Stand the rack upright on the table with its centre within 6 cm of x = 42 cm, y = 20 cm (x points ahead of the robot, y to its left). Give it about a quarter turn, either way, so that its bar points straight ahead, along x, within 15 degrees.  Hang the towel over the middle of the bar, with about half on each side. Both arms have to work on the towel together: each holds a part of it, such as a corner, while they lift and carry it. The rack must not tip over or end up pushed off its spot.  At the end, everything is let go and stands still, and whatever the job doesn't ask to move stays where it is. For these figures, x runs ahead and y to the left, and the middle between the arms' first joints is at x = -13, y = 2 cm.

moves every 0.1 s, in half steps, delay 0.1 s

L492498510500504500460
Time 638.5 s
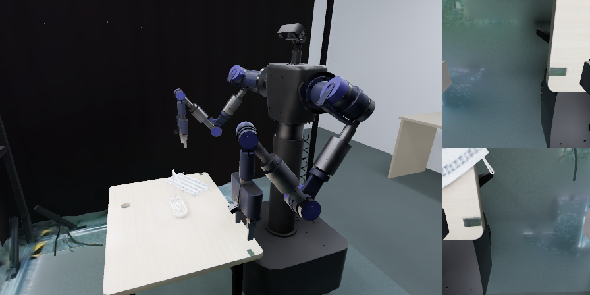C521 R434648659501600501468500595090e486631687 L515644435499600500466500594089e570631449

L482494519499508502460
L473490533499514502471
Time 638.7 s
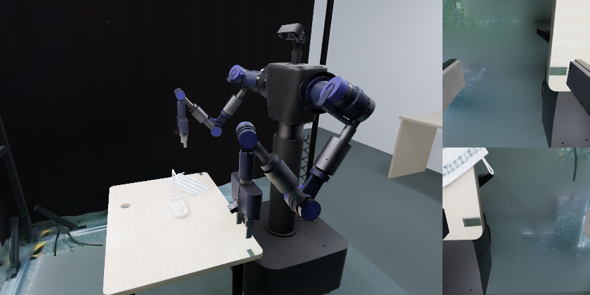C521 R434648659501600501468500595090e486631687 L514644436499600499467500595062e570631449

L464486546502518501488
L452482561502524501495
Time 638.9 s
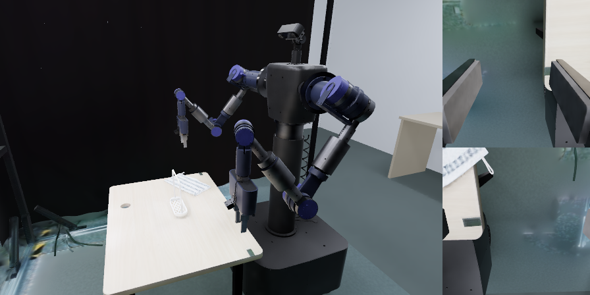C521 R434648659501600501468500595090e486631687 L511643440499600499474500596045e567630451

L443478573499528502500
L434476584499532502500
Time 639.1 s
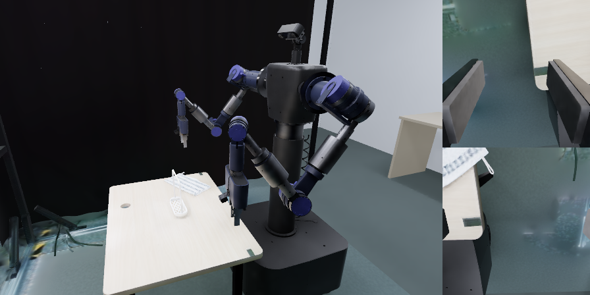C521 R434648659501600501468500595090e486631687 L506641447499600500484500599042e562628453

L428474595499538502500
L428476597502538501500e439466526
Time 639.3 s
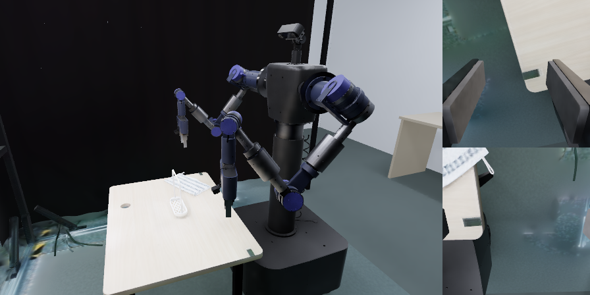C521 R434648659501600501468500595090e486631687 L500639457500600499497501600042e556626457

L428478597502538501500e440462523
L428480597499540502500
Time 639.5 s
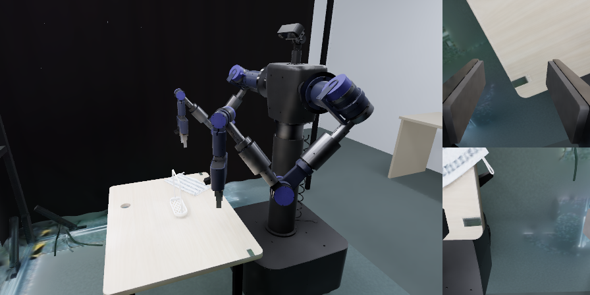C521 R434648659501600501468500595090e486631687 L492637468500600500513500599042e549622460

L425480598499538502500
L426482596501538503500
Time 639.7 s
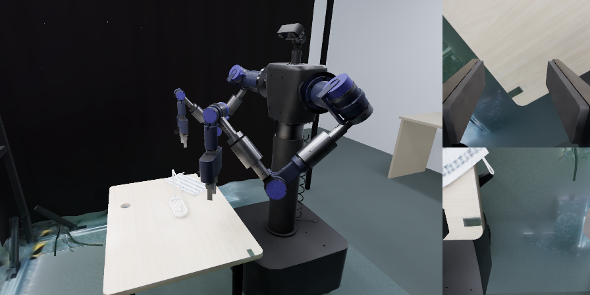C521 R434648659501600501468500595090e486631687 L485635478500600499528501596042e543618464

L427486599502538501500
L427488599502538501500
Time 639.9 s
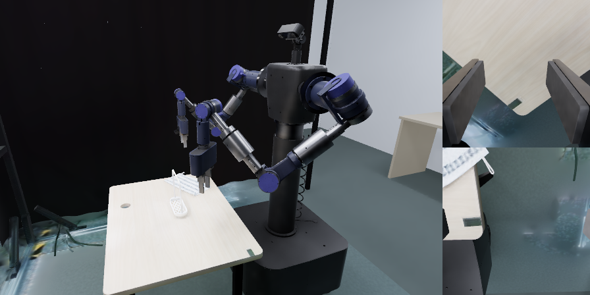C521 R434648659501600501468500595090e486631687 L477634488500600499542500591042e537613468

L427488599499538502500
L427492599499538502500
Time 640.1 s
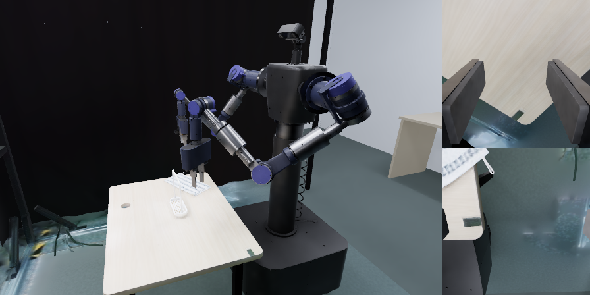C521 R434648659501600501468500595090e486631687 L470634499501600499556500583042e532608473

L427494599502538501500e448430536
L428492597502538501500e449422539
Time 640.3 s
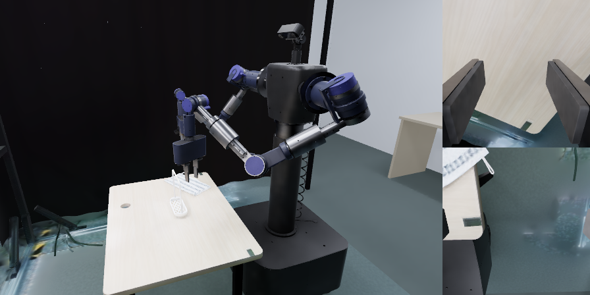C521 R434648659501600501468500595090e486631687 L462633510501600499568500573042e526602478

L428494595500538500500
L436494587499532502500
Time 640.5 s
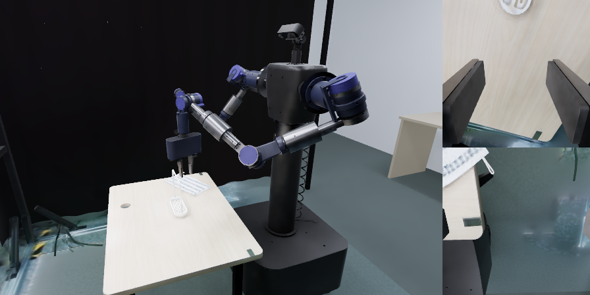C521 R434648659501600501468500595090e486631687 L455633520501600499578500562042e521594482

L444492577501528503500
L454492562502522501500e474428541
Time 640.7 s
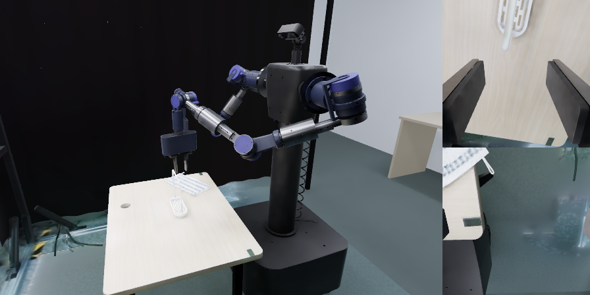C521 R434648659501600501468500595090e486631687 L449633529501600499586500552042e518586489

L461492552502518501500e479432535
L472494534501512503500
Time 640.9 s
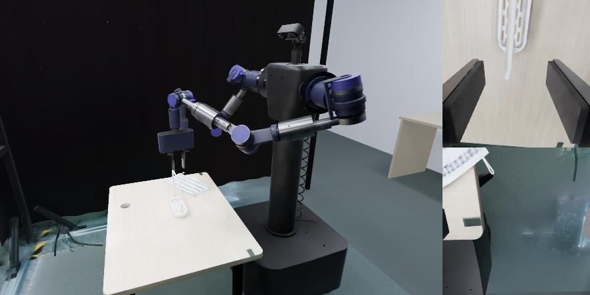C521 R434648659501600501468500595090e486631687 L445633535502600499590499544042e515579493

L481494523499506502500
L489496513
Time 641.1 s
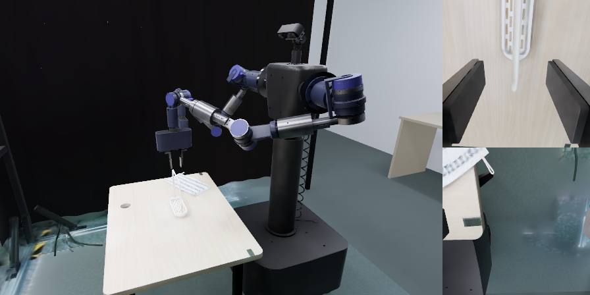C521 R434648659501600501468500595090e486631687 L442633538501600499591500541042e514575496

L493494506
L497496503
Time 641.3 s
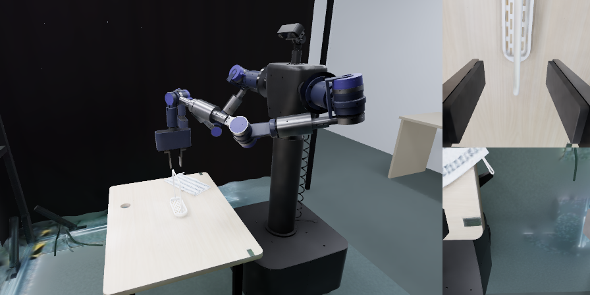C521 R434648659501600501468500595090e486631687 L442633539501600498592500540042e514573498

L497498503
L497498503
L496496500
hold
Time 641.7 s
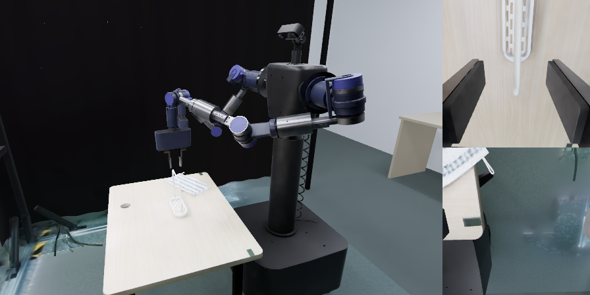C521 R434648659501600501468500595090e486631687 L441633539501600498592500540042e514573498

hold
hold
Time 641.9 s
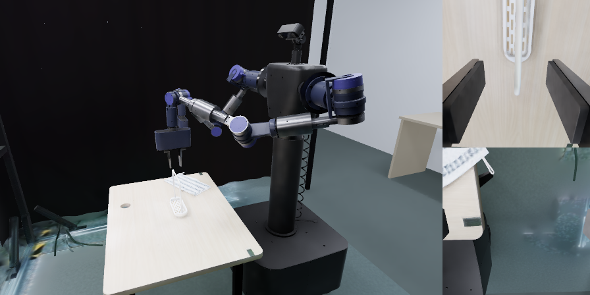C521 R434648659501600501468500595090e486631687 L441633539501600498592500540042e514573498

hold
L498510506
L498522512
L499538515
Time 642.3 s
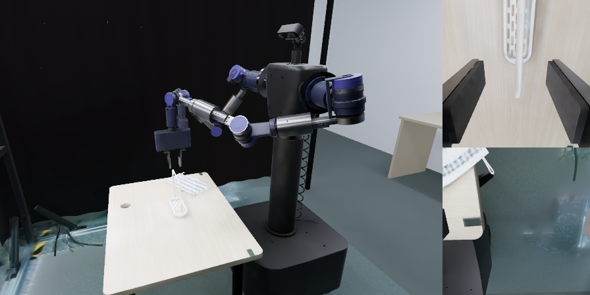C521 R434648659501600501468500595090e486631687 L441634540501600499592500540042e514573499

L498548516500502500500
L500550511e503506503
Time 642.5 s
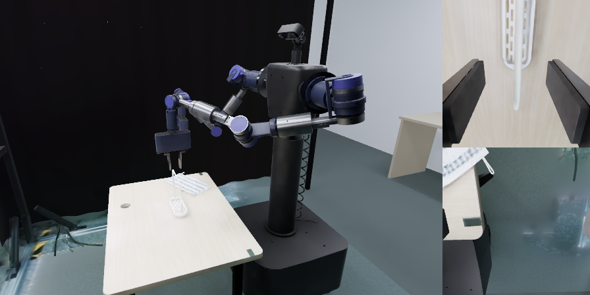C521 R434648659501600501468500595090e486631687 L440638542501600499592500540042e515573500

L499550504e502508494
L500540500
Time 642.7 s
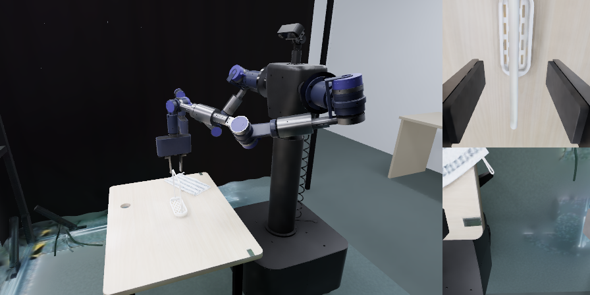C521 R434648659501600501468500595090e486631687 L440643543500600499592500539042e515574501

L500528500
L500514500
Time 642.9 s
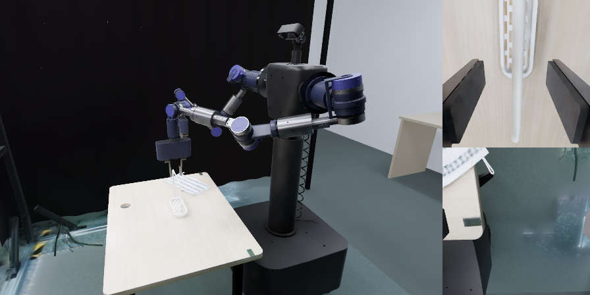C521 R434648659501600501468500595090e486631687 L440647543500600499592500539042e516575501

L502504501
hold
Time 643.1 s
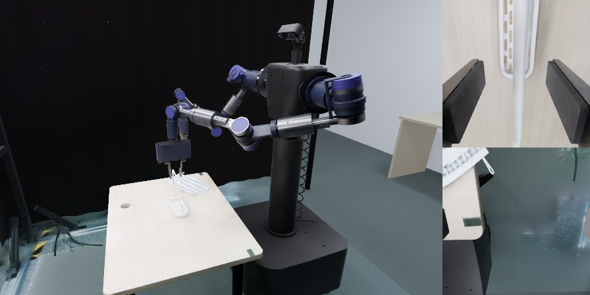C521 R434648659501600501468500595090e486631687 L440648542501600499592500539042e516575501

hold
hold
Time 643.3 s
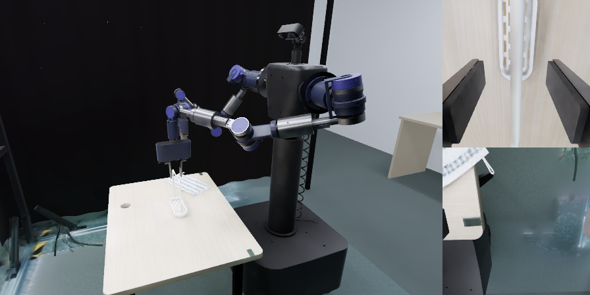C521 R434648659501600501468500595090e486631687 L440648543501600499592500539042e516575501

hold
L500500500500500500460
L498500499500500500460
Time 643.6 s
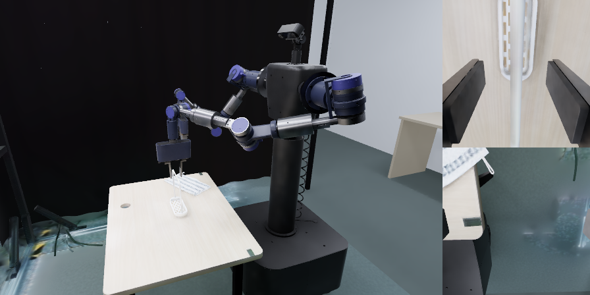C521 R434648659501600501468500595090e486631687 L440648543501600499592500539032e516575501

L500500500500500500477
L500500500500500500491
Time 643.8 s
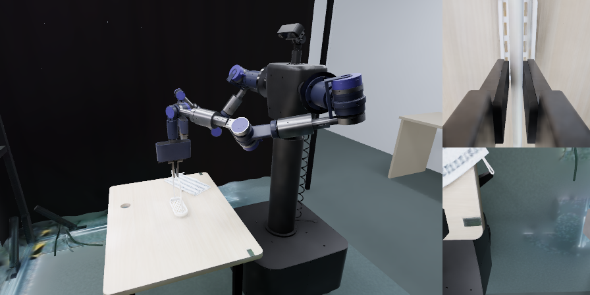C521 R434648659501600501468500595090e486631687 L440648543500600499592500539009e516575501

L500500500500500500492
L500500500502500501492
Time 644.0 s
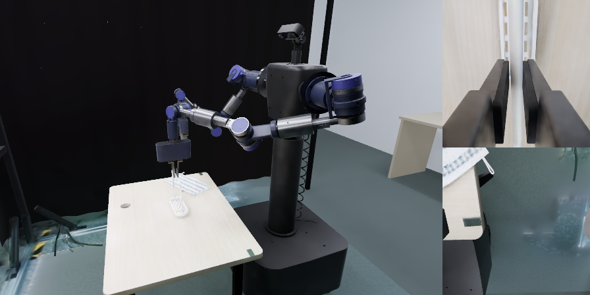C521 R434648659501600501468500595090e486631687 L440648543500600499592500539009e516575501

hold
hold
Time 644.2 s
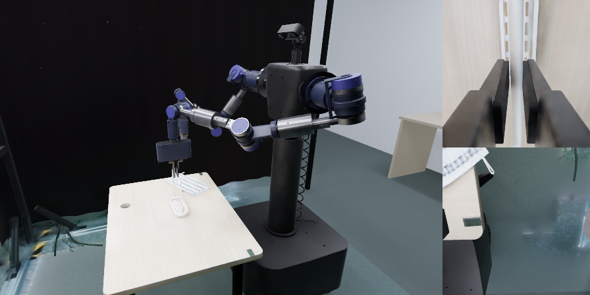C521 R434648659501600501468500595090e486631687 L440648543500600500592500539008e516576501

L500492500
L500482500
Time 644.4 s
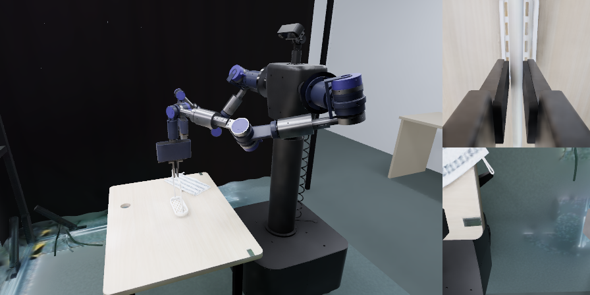C521 R434648659501600501468500595090e486631687 L440648543500600499592500539009e516576501

L500468500
L500458500
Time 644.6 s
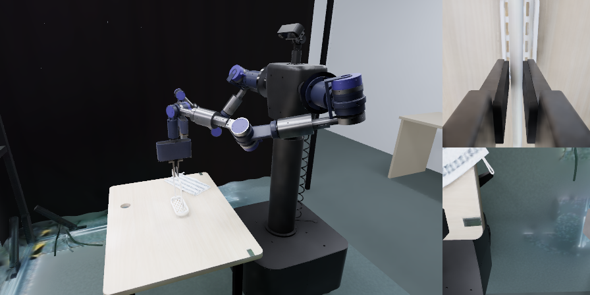C521 R434648659501600501468500595090e486631687 L441646543500600499592500539008e516575501

L500474500
L498494499e496488494
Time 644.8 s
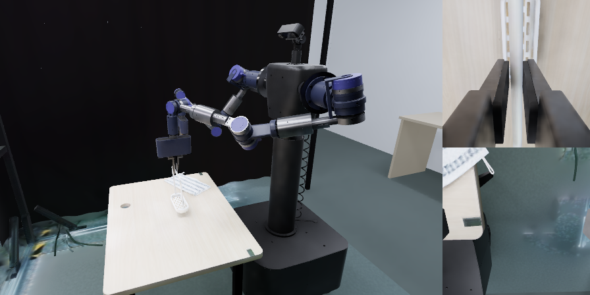C521 R434648659501600501468500595090e486631687 L440642543500600499592500539009e515574500

Le496490494
hold
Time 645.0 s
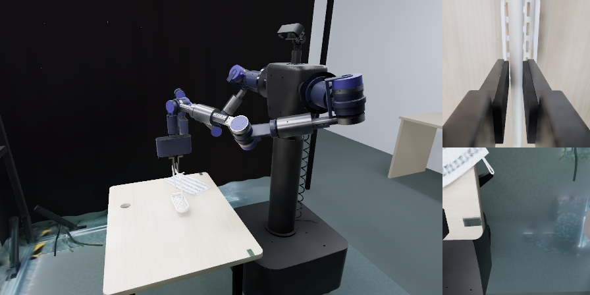C521 R434648659501600501468500595090e486631687 L441642543501600499592499539009e515573499

hold
hold
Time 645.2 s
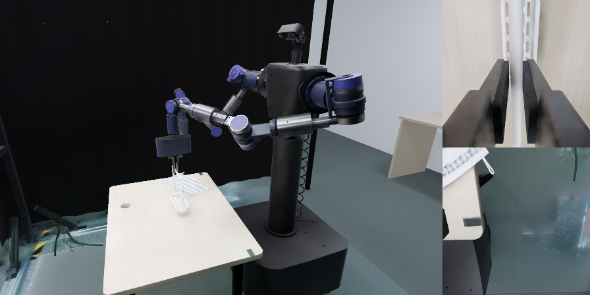C521 R434648659501600501468500595090e486631687 L441642543501600499592500539009e514573499

hold
hold
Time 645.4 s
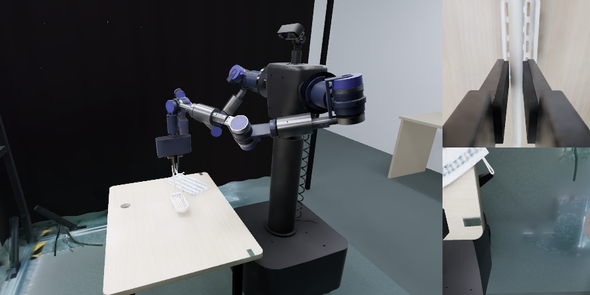C521 R434648659501600501468500595090e486631687 L441642543501600499592500539009e514573499

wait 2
L502500494500496500491
L503500491500492500491
L507500481500484500491
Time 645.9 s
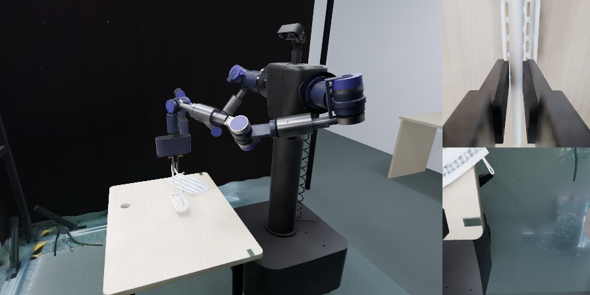C521 R434648659501600501468500595090e486631687 L440641542500600500591500541009e514573498

L510500474500478500491
L514502463498472499491
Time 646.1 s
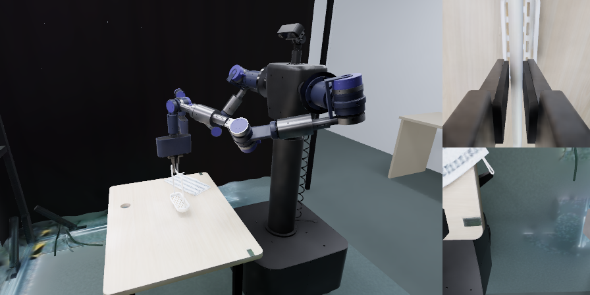C521 R434648659501600501468500595090e486631687 L441641541500600500588500547009e514575495

L517502455498464499491e499518440
L518502445500456500491e503522429
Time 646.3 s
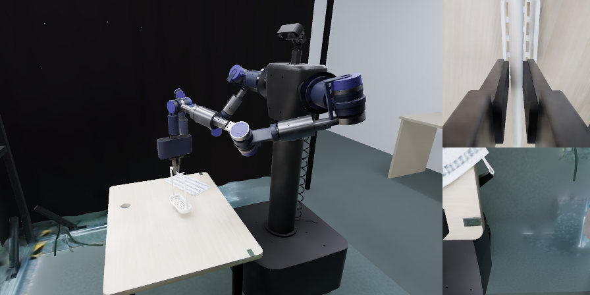C521 R434648659501600501468500595090e486631687 L443641536500600499581500558009e515578490

L523502434500450500491
L527504429500446500491
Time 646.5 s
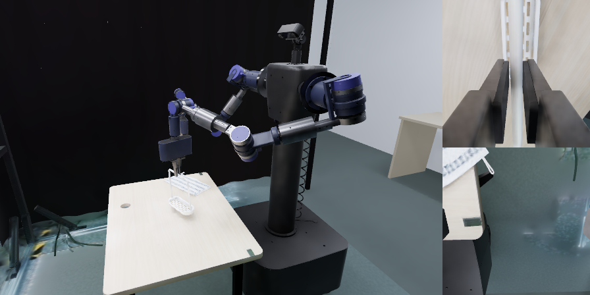C521 R434648659501600501468500595090e486631687 L445641530500600499569500572009e515580483

L527502427500444500491
L526502424501442498491
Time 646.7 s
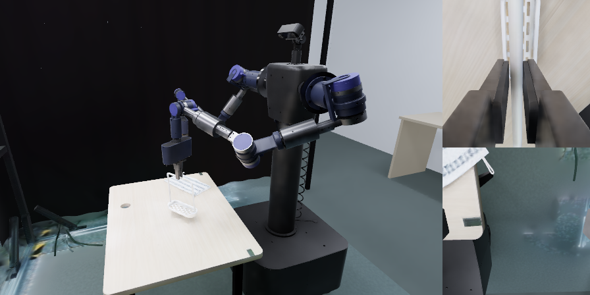C521 R434648659501600501468500595090e486631687 L448641523500600499552500585009e517585476

L525502426501440498491
L527502427500440500491
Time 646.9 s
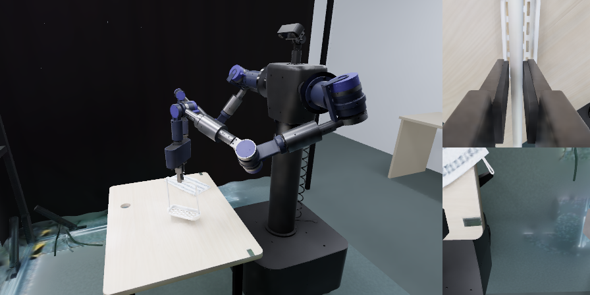C521 R434648659501600501468500595090e486631687 L451641515501600500531500595009e519589470

L527502427500442500491
L525502433500446500491
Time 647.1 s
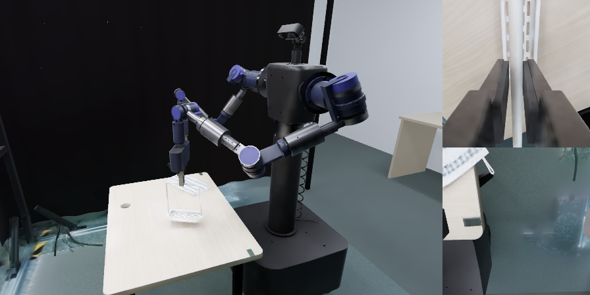C521 R434648659501600501468500595090e486631687 L454641507501600500508500600009e522592464

L524502436500450500491
L520508446500458500491
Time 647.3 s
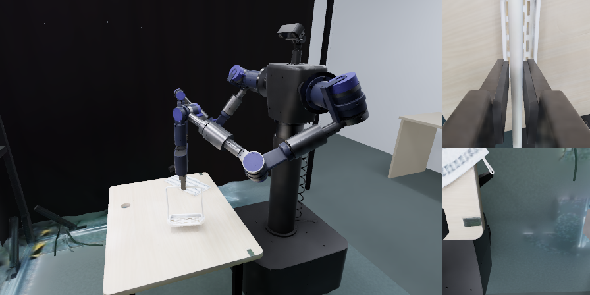C521 R434648659501600501468500595090e486631687 L456641500501600500487500599009e525596460

L517512455500466500491
L510522474500480500491
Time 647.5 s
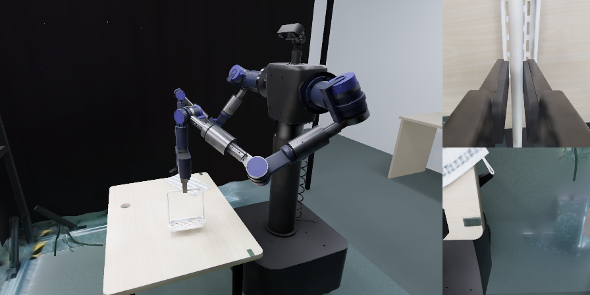C521 R434648659501600501468500595090e486631687 L458642495500600500472500596009e527598457

L504534489500492500491
L503530497
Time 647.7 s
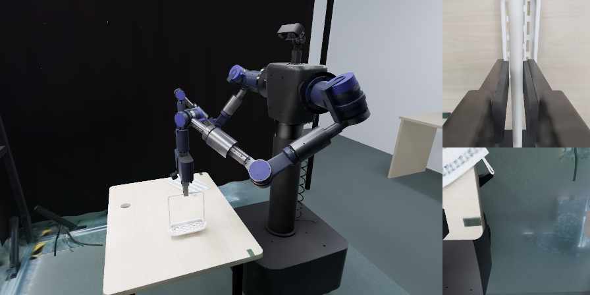C521 R434648659501600501468500595090e486631687 L459645492500600500466500594009e529600456

L503522499
L500510500
